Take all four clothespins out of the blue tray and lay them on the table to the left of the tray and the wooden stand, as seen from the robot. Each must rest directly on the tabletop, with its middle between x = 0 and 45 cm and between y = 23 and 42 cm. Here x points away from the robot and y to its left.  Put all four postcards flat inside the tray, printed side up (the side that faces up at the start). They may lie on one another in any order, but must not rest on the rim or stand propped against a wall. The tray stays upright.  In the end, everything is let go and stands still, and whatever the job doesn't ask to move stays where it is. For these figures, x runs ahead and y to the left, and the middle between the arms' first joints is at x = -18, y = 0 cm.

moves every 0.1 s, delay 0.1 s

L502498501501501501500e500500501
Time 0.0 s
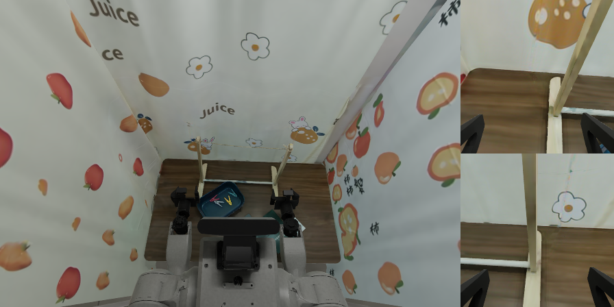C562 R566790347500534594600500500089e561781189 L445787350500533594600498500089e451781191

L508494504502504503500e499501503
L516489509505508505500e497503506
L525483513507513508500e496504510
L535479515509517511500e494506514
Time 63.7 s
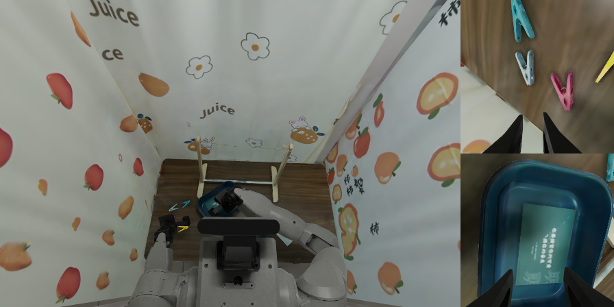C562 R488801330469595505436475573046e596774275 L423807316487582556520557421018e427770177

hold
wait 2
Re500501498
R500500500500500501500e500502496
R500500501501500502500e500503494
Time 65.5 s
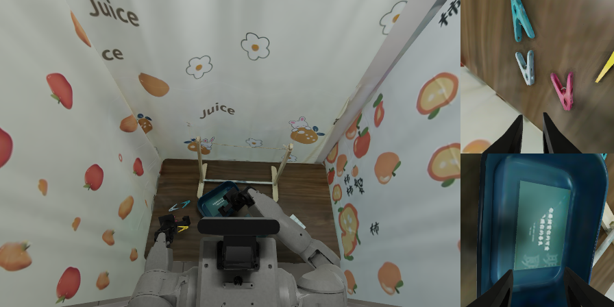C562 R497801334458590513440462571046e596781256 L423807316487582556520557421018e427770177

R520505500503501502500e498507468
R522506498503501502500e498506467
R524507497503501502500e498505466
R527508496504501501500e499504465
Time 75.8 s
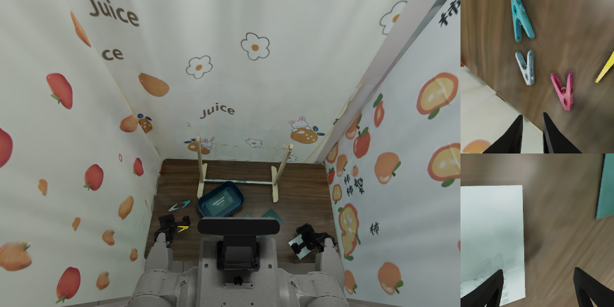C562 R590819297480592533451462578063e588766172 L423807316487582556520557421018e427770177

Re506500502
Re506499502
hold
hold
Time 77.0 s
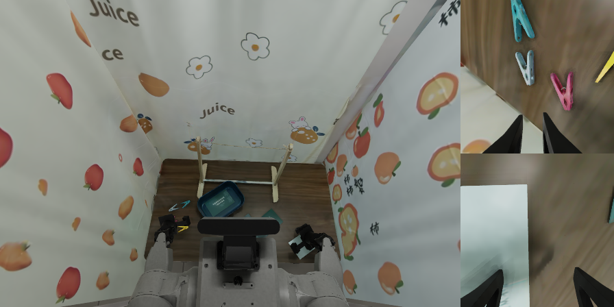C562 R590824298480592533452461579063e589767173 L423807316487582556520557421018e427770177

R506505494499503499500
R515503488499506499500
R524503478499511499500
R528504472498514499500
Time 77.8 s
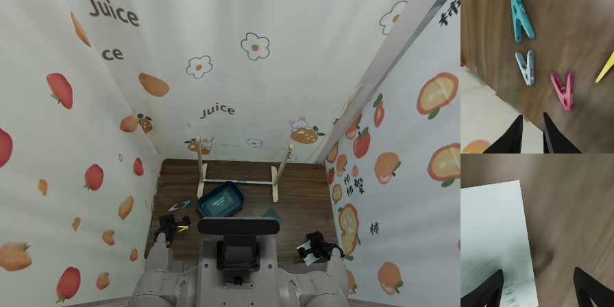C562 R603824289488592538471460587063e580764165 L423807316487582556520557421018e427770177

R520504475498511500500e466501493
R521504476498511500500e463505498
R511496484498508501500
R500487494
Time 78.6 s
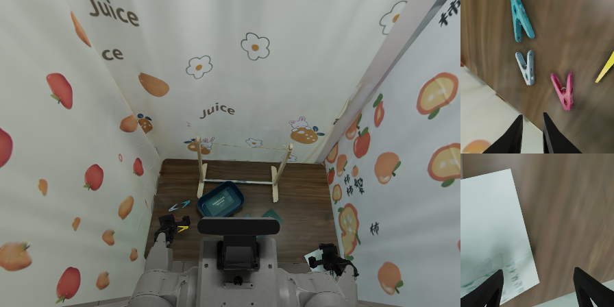C562 R613819275494590544485456588063e565759158 L423807316487582556520557421018e427770177

R497500480502499502500
R501497484503499501500
R501497483502499500500
R499500481500499500500
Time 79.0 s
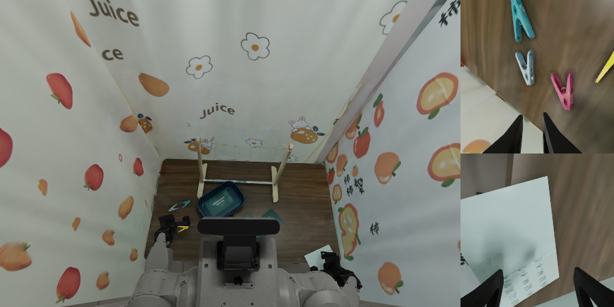C562 R613819267492588547485453587063e560753152 L423807316487582556520557421018e427770177

R499499487502499501500
R500499490
R500499489
R500499490501499500500
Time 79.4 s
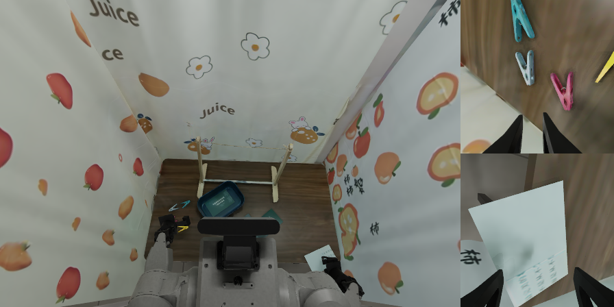C562 R613819263491587548485451586063e558750149 L423807316487582556520557421018e427770177

R500499490
R499500492
R499500495
R499500498
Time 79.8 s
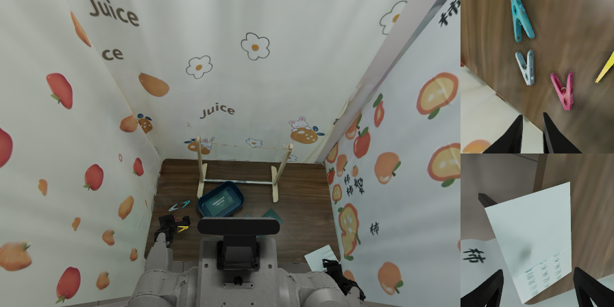C562 R613818260491586549484450585063e554749149 L423807316487582556520557421018e427770177

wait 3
R502506497
R505513495
R504519495
R502521498
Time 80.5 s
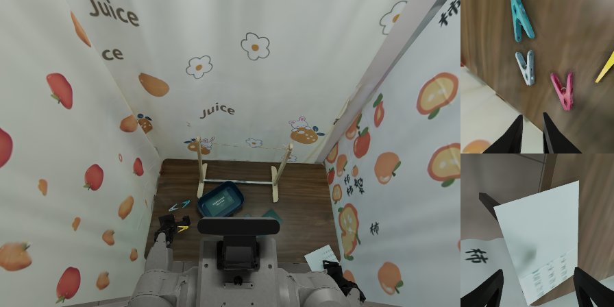C562 R615821258491587549484450585063e554749149 L423807316487582556520557421018e427770177

R499520502e512499499
R499519504e516498498
R502513503508500501500
R505508500514500502500
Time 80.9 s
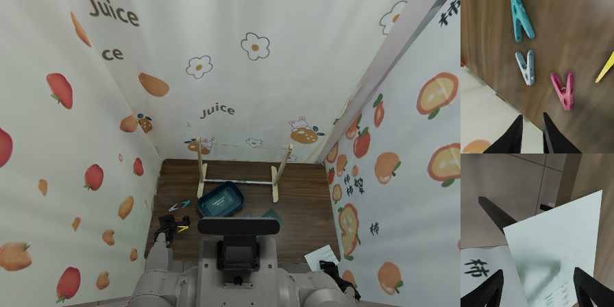C562 R613828260489585552484447583063e556749149 L423807316487582556520557421018e427770177

R501509497516501504500
R499510496516501504500
R499504499517500504500
R499501500516500504500
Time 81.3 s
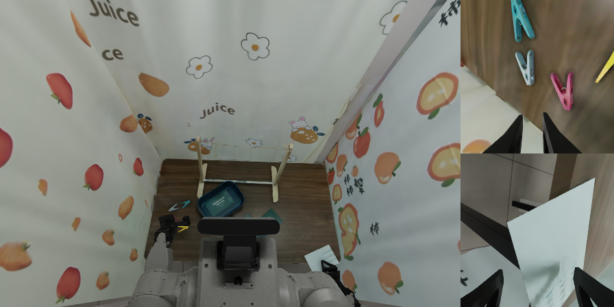C562 R615830260487571569486430570063e555749149 L423807316487582556520557421018e427770177

R499498501516500504500
R500498501517500504500
R499497502515500504500
R501496503512501502500
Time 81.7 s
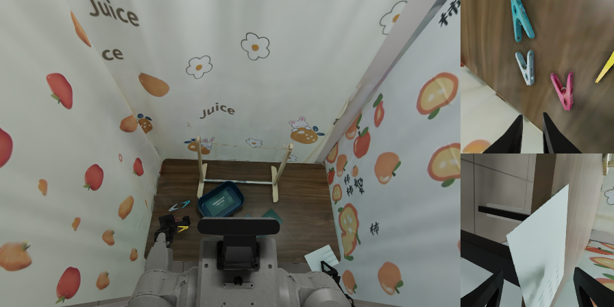C562 R613828261482550585491413549063e555749149 L423807316487582556520557421018e427770177

R501491507507500501500
R499486509e500499499
R500479507
R500473505
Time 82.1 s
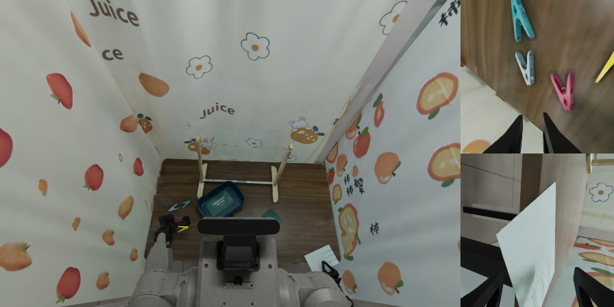C562 R613825262482541589493409540063e555749149 L423807316487582556520557421018e427770177

R501483501
R498495500
R498501500
hold
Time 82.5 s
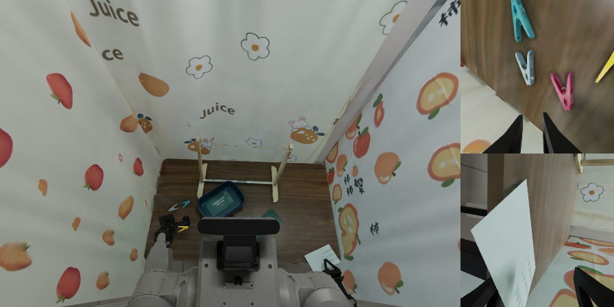C562 R614819264482540590492408539063e553749149 L423807316487582556520557421018e427770177

hold
R500500501500501500460
R500500501500501500460
R500500501500500500460
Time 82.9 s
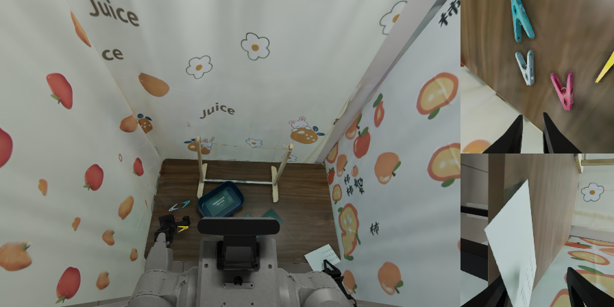C562 R614819263482540590492408539051e553749149 L423807316487582556520557421018e427770177

R500500501500500500470
R500499501500500500487
hold
hold
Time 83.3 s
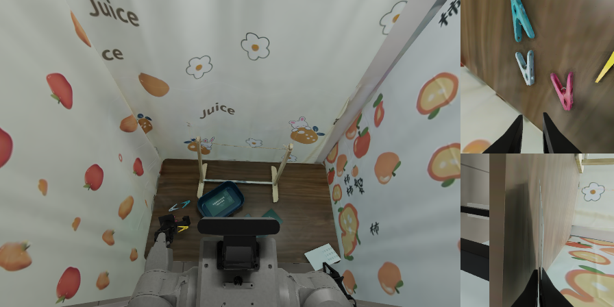C562 R614819263482540590493409540002e552749149 L423807316487582556520557421018e427770177

hold
R499488505
R497476510499500499499
R490466521495499498499
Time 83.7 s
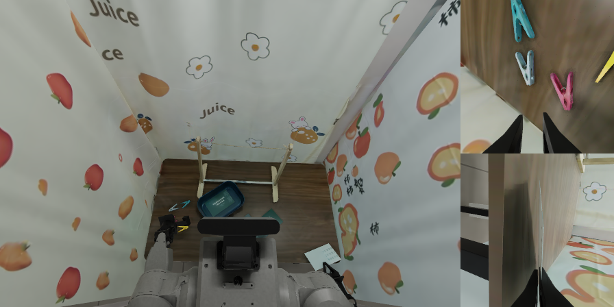C562 R614818264483542589493409541002e552749149 L423807316487582556520557421018e427770177

R482465528491498498499
R476463534489497497499
R475462538489497497499e518499498
R474462540488497496499e532501498
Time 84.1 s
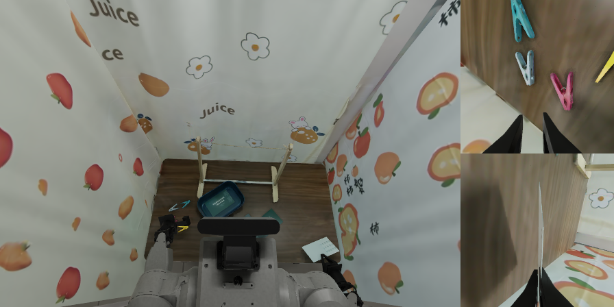C562 R609807271482554582490416553002e548749149 L423807316487582556520557421018e427770177

R475462539487495496499
R488474523493497496499
R494487513
R500500502
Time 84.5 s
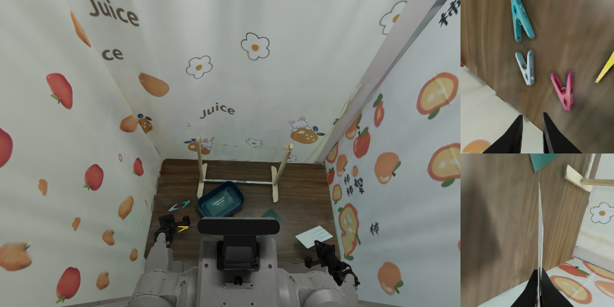C562 R599794286481566572484425564002e560751150 L423807316487582556520557421018e427770177

R502503498
R502502498
R501501499
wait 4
Re501500500
R498501502e501501501
R496502505501500501499e501503503
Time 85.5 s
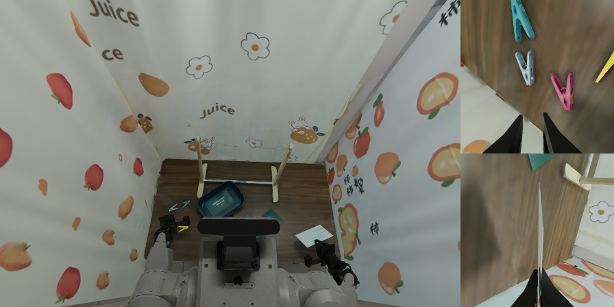C562 R600794286482567572484425565002e560752151 L423807316487582556520557421018e427770177

R494502509e502506505
R493503512501500502499e503509507
R490502517e503512510
R488502520502500502499e504513512
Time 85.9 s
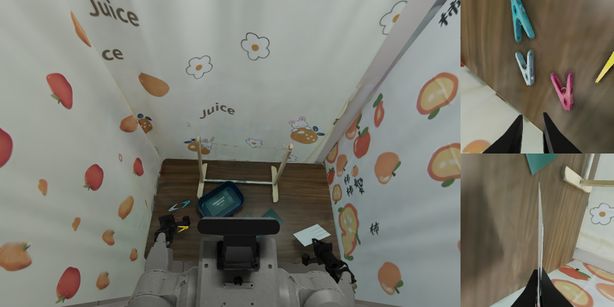C562 R597796288481566572486425565002e559753152 L423807316487582556520557421018e427770177

R486502523502500502499e504514513
R485503524501500502499e505516515
R483503526501500503499e505517516
R481501529502499503499e505518518
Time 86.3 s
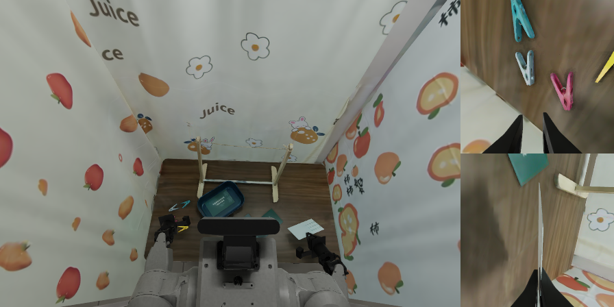C562 R591798296479565573489424564002e560758156 L423807316487582556520557421018e427770177

R478501530502499503499e505518519
R477500531502499503499e506519521
R474499533502499503499e506519522
R473499533501499502499e506519524
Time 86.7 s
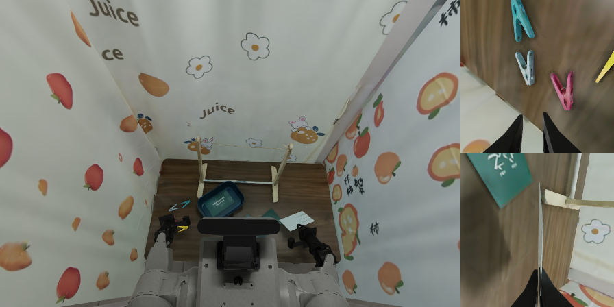C562 R582799306476563574492423563002e562764163 L423807316487582556520557421018e427770177

R470498534501499502499e506520526
R468496535502499503499e507520527
R467495535502498503499e507520528
R466494534501497502499e508519530
